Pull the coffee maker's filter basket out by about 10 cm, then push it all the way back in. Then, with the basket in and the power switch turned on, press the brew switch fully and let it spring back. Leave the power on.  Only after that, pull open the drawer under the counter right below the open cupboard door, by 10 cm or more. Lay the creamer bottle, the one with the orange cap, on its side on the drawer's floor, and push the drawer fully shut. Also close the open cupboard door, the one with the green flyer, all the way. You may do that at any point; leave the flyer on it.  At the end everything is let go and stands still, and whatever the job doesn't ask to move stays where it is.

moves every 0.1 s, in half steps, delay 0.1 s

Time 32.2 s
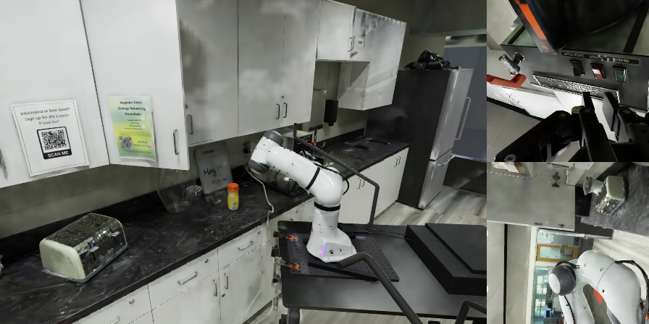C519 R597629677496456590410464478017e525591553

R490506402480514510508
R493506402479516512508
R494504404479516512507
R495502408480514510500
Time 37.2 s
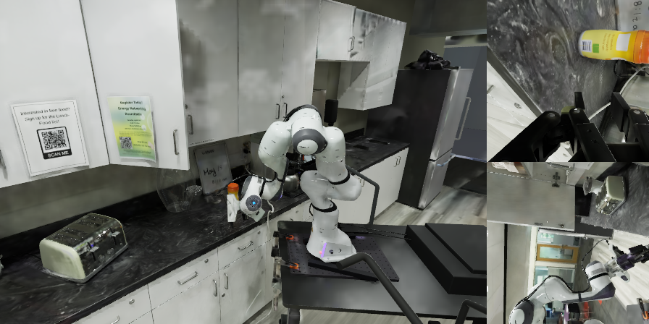C519 R493684569482561577500421562033e558549489

R391524238436496542500e542482498
R410514230433498537500e538484501
R435510295446500529500e526490500
R447498298450500526500e524490502
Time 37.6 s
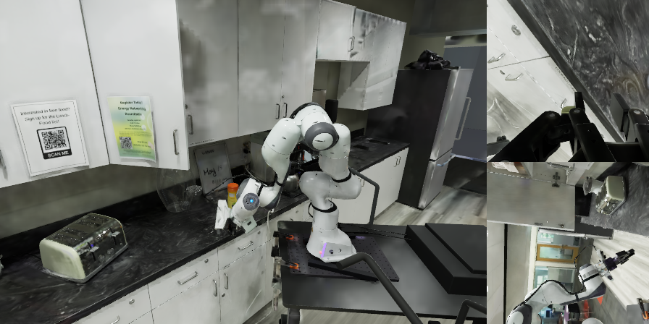C519 R478686531467576555507444582033e565546489

R463496324456502521500e520492500
R473496354461502518500e514496499
R483498402474502512500e509498495
R491502449483504508500
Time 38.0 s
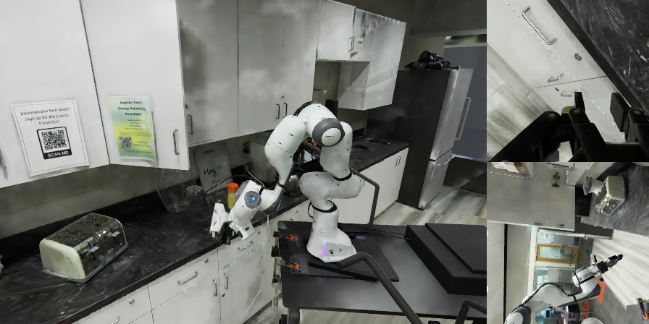C519 R473685510460582541509459591033e568544491

R495504474489506506500
R497506482491506505500
R495506484492506506500
R496506485494506505500
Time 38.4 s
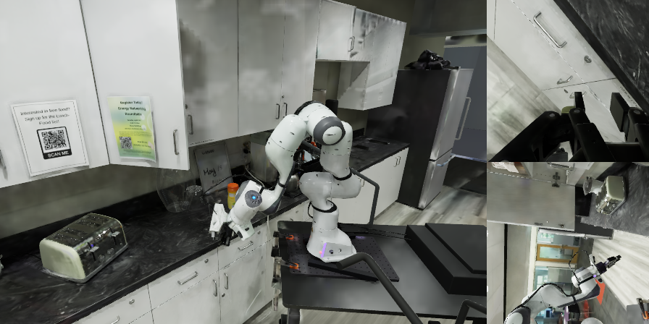C519 R473685508460583539509461592033e568544491

R496506488495504504500
R497506492
R496506498
R495504504
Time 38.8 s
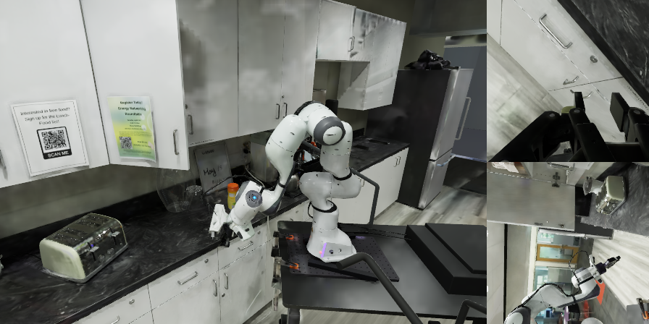C519 R473685506459583537511464593033e568544491

R495502506
R496502505
hold
hold
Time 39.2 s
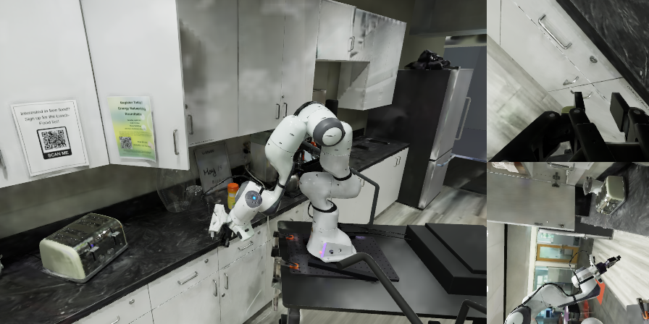C519 R473686507459583538512463592033e568544490

hold
hold
hold
hold
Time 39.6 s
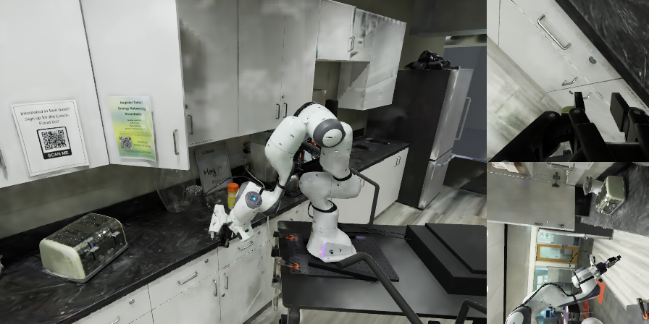C519 R473686507459583539512463592033e567545488

hold
R487518500506496498500
R476538501511492494500
R459562506520486490500
R449578512527480486500
R440588514532478486500
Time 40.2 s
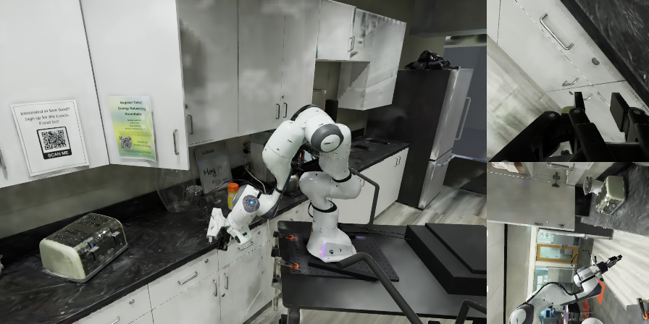C519 R470691506460582541508458591033e562550482

R450572514527480489500
R446574512526480488500
R443574511527478486500
R436580512529478485500
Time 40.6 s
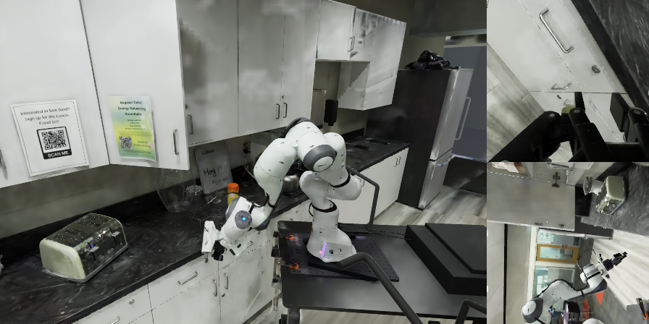C519 R463702507461579547498448585033e553562472

R447564513524482489500
R445566517526482488500
R444568516530480487500
R438574515532478486500
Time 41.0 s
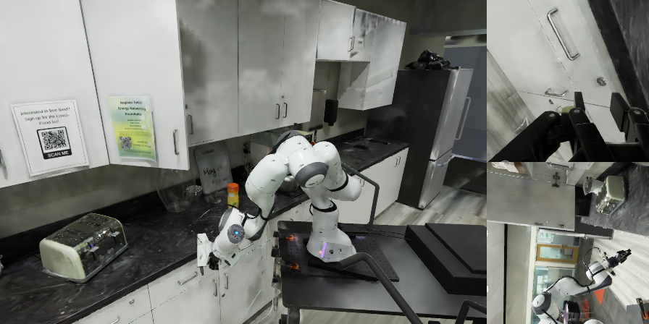C519 R457713507461576552488440579033e546573466

R447558513529482488500
R445562514529482488500
R441566515530482487500
R435572515533480484500
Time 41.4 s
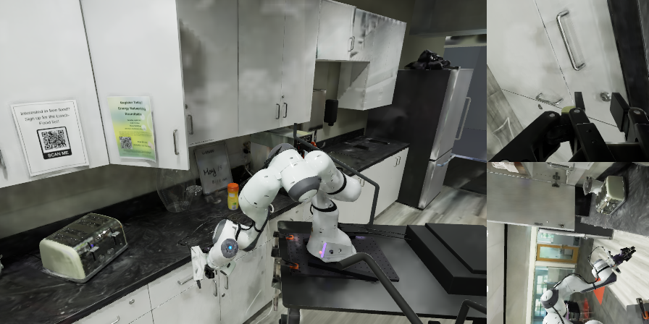C519 R451723508461572557479433571033e540584464

R445558514527484486500
R443562514529482488500
R443562514529482488500
R441562512530482487500
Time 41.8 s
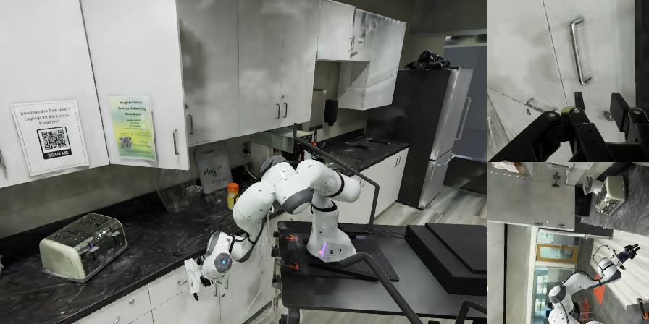C519 R444733509460568561470427561033e534596463

R446558512529482488500
R452550517523486490500
R457538520518490491500
R463528524515494493500
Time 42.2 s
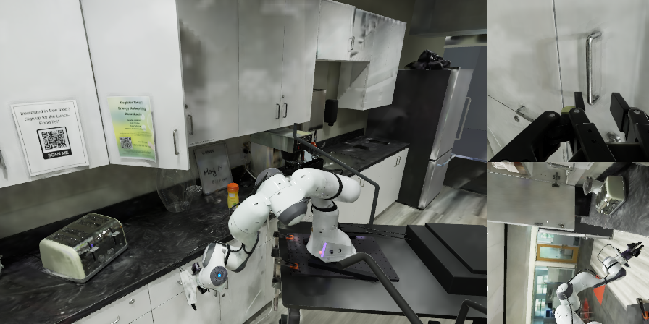C519 R439742510458564564463423553033e531606464

R467518523514494495500
R472512519512496496500
R478508517511496494500
R479508516511496494500
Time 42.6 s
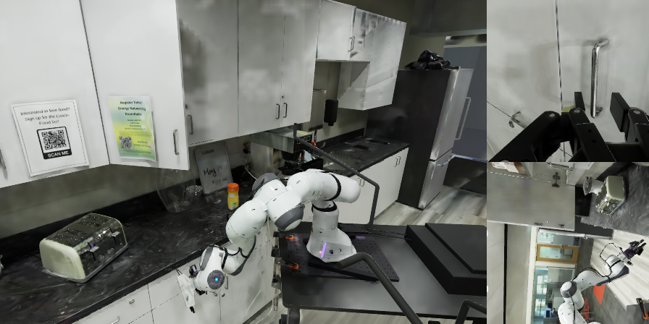C519 R436745512458563565462423550033e529611465

R481508515511496494500
R484506515511496494500
R487502513511498494500
R489498511509498495500
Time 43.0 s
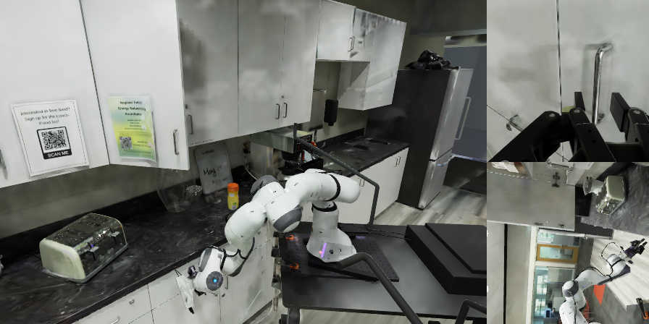C519 R434747514458563565461422549033e528613466

R492494509509498495500
R492492509509498495500
R493492508509498495500
R493492508509498495500
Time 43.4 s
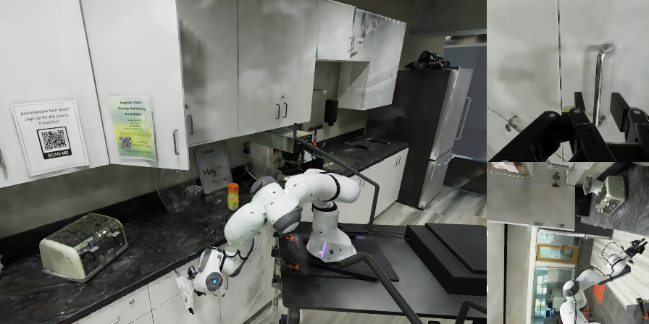C519 R434747514458562566460422548033e528614466

R495494506508498497500
R496496505
R500498503
hold
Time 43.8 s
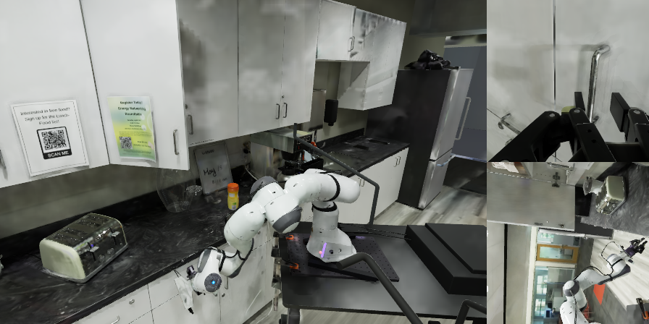C519 R433746515458561567459421545033e527614467

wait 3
R495510506
R489520516
R484528522
R481532527
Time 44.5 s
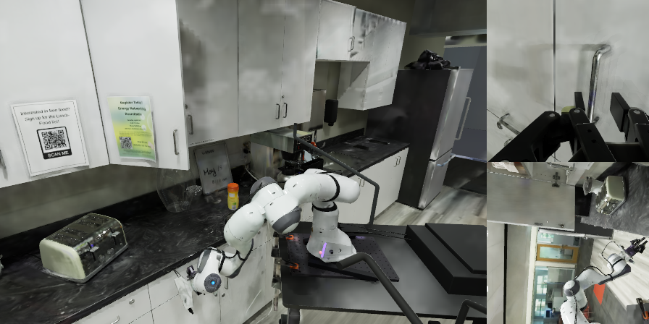C519 R432748516458560568459421545033e527616467

R483528523
R483524518
R488516507
R492510499
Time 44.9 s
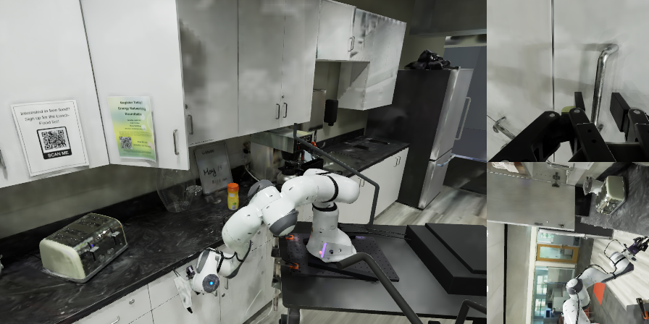C519 R431751520459560568459421545033e525619470

R492504499497500500468
R493502501497500500468
R493500501497500500471
R497502500497498500480
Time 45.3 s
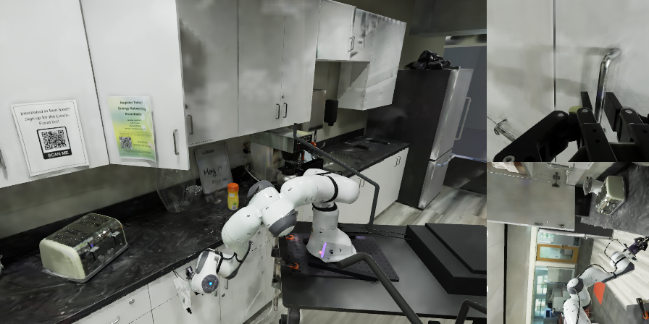C519 R430752520459560568459421545012e525620470

R500502497497498500489
R502502496497498500492
R502502496497498500492
R502502496497498500492
R502502496
R502502496
R502502496
R502502496
R517502479
R533502462
R553502438
R572502417
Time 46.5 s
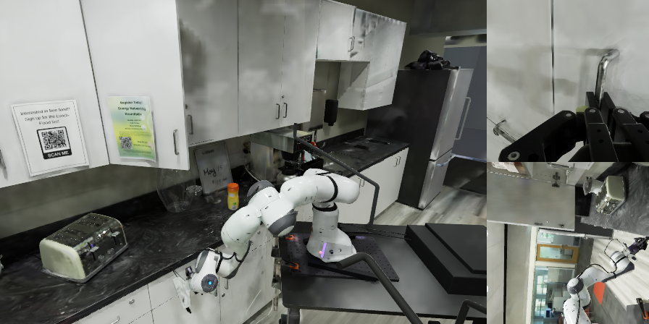C519 R430752520459560568459421545009e525620469

R590502397
R588502401
R593502395
R595502394
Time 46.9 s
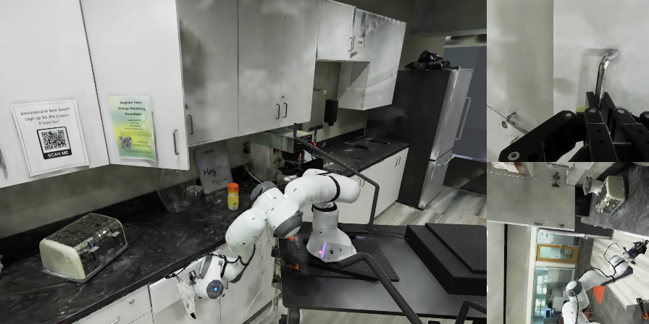C519 R437751511458559569459420544010e530618464

R595502394493502501492
R580502408493502501492
R582502406493502501492
R585502404493500501492
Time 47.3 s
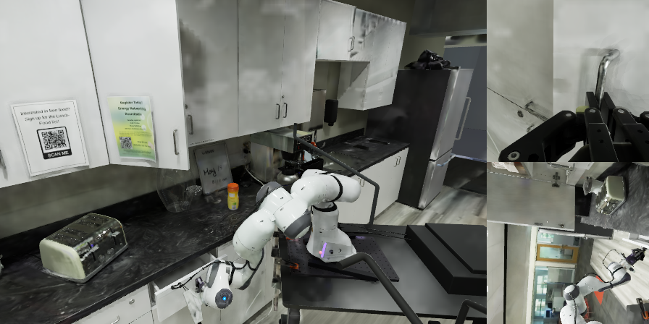C519 R446751501458559569459420543010e535615458

R590502400493500501492
R578502412493500501492
R583502408493500501492
R585504404493500501492
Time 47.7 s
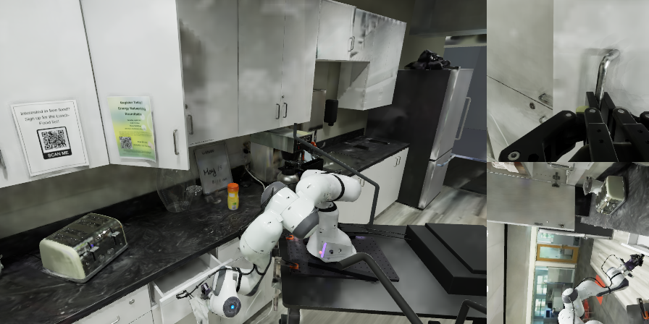C519 R454751492458559569459420543010e540612454

R590504400493500501492
R578504412493500501492
R581504409491500502492
R583504408491500502492
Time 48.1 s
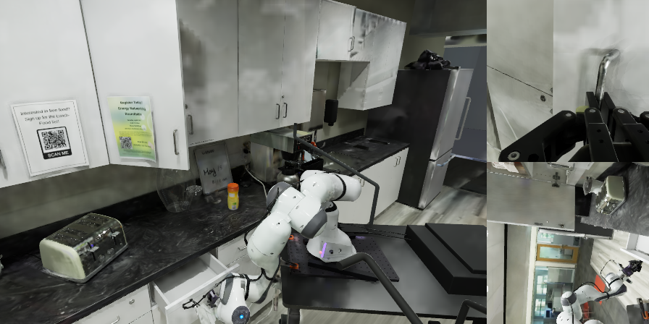C519 R463751483459559570459420543010e544610450

R575504417491500502492
R562504429491500502492
R552504442491500502492
R537504459491500502528
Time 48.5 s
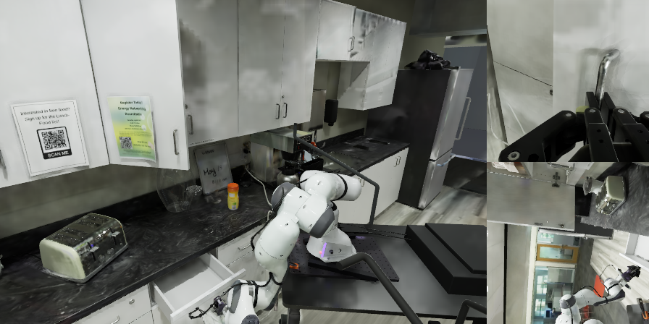C519 R470751475459559570459420543010e548609448

R528504471491500502528
R521504478491500502526
R517498487494502502517
R514494495495502504509
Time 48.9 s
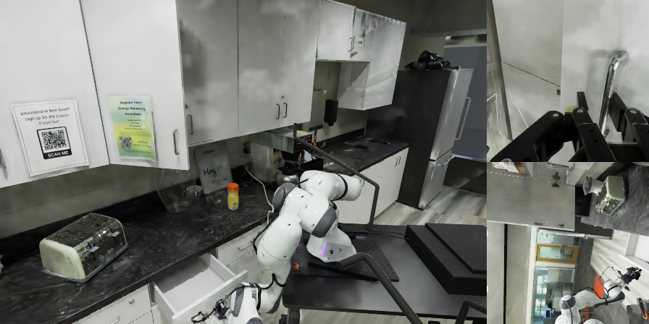C519 R472753472459561568457421544036e549608447

R510492497495502504500
R510492500
R510490503
R508490504
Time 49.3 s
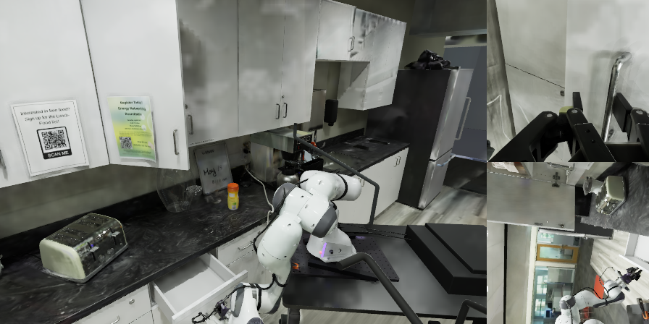C519 R472753471459562567459422546037e549608447

R508490504
R504492502
R500494503
R507472489
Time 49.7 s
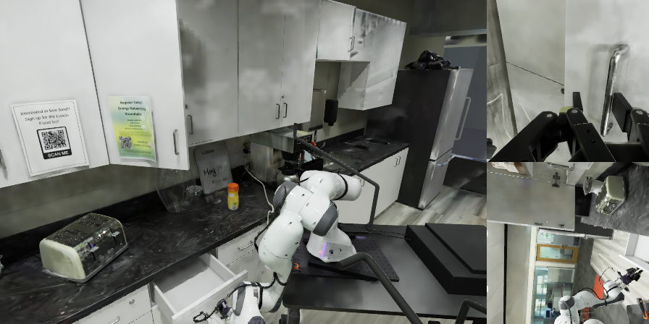C519 R474752471459562567459422547037e550606447

R517448477
R521402471503508513525
R524364472503518523525
R519336485506528534540
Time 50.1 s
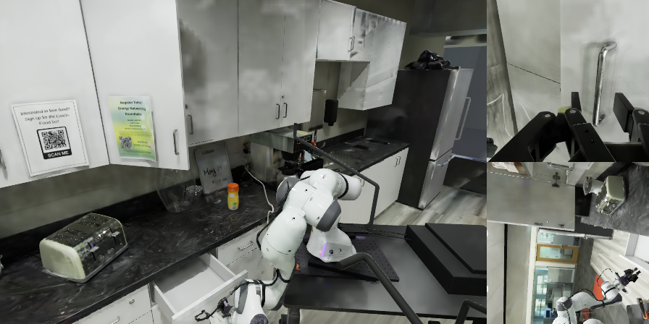C519 R475743467457560567463420548048e554599447

R518326497504534538540
R510336510503538540531
R505350519503540540522
R503400520504530528514
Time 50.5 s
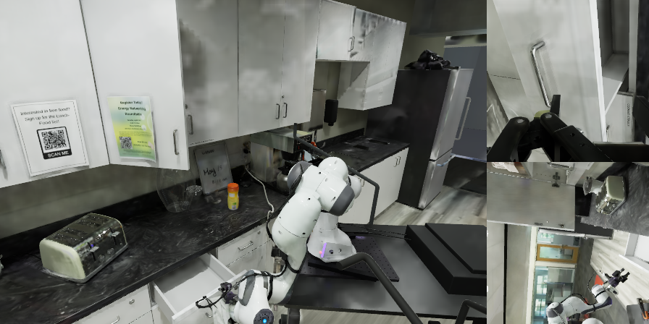C519 R476719466457551574488415551083e561587447

R505446516502520516505
R506480511502512506500
R506494508502508503500
R505496504504506502500
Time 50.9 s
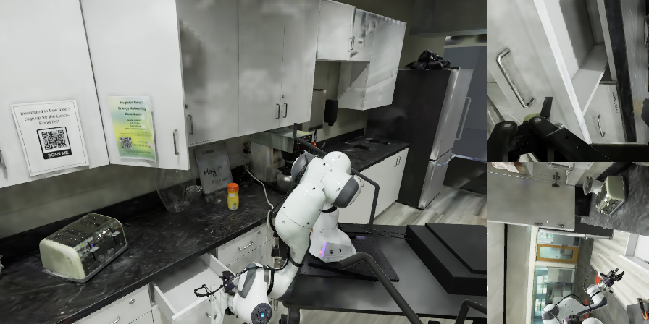C519 R476713468458548577496415552088e563582448

R503494500503506500500
R502494499
R498496497
R494498495
